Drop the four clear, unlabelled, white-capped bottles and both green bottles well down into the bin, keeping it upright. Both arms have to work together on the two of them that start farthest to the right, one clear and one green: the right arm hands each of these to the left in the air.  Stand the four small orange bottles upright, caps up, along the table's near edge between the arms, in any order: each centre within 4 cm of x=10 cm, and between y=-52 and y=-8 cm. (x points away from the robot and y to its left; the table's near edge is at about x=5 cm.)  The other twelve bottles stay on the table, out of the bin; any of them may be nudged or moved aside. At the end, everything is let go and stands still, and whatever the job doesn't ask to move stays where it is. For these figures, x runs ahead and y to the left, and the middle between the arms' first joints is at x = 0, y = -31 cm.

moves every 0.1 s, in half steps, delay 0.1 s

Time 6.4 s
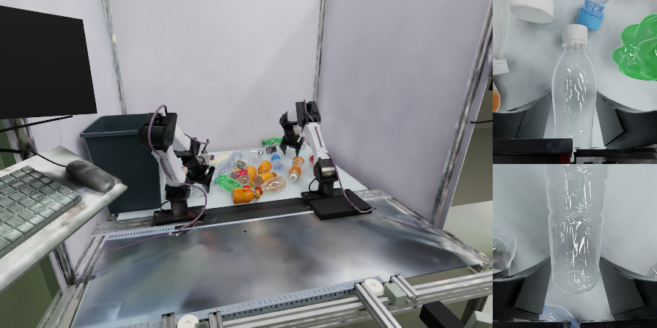C522 R559649655527586543585500447066 L440649542524583550591499458061

R498494498500500500460 L502500500500500500460
R498496498500500500460 L500500500500500500460
R498496498500500500460 L500500500500500500460
R498480498 L502484502
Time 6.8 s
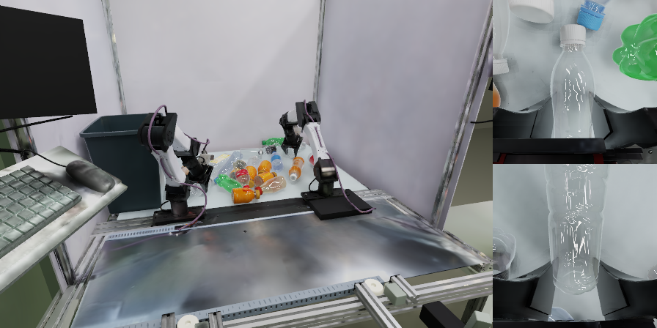C522 R559649655527586543585500447055 L440649542524583550591499458051

R498466498 L502470502
R498432500504500500490 L502436504
R498398500506500500490 L501402508
R498364502512500501490 L501374510
R498332508520500503490 L500368498
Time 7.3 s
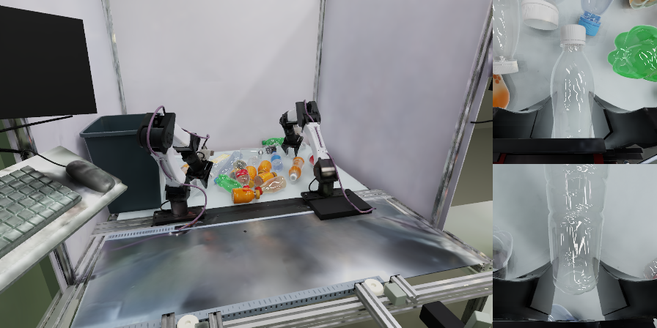C522 R560648654528587541585498447055 L440641544524583551591500458051

R497348512522500503490 L499416482494502500490
R497352510524500503490 L498434470490502501490
R498366506522500503490 L498444466488502501490
R498398502516500501490 L498450472492502501490
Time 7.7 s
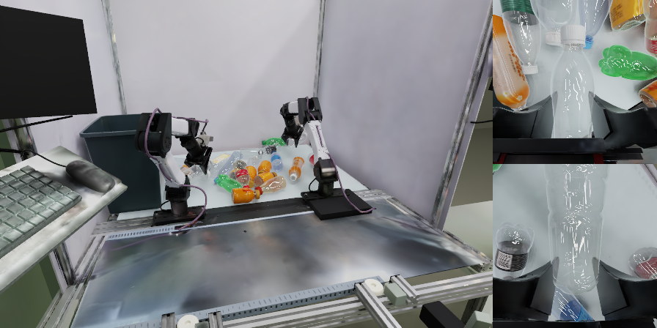C522 R560633655527585546585502447055 L440627545524582552591500458051

R498416504514500501490 L499458484
R498428506514500501490 L499478486
R499434508512500501490 L501486486
R498434508514500503490 L501484492
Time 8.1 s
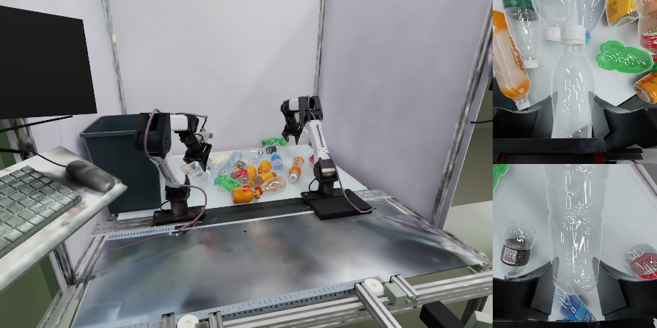C522 R560629654527584546584502446055 L440623543524583550591499458051

R497434510514500503490 L502482496
R497440510514500503490 L500482498
R497452510510500501490 L502484502
R500476504 L500492500
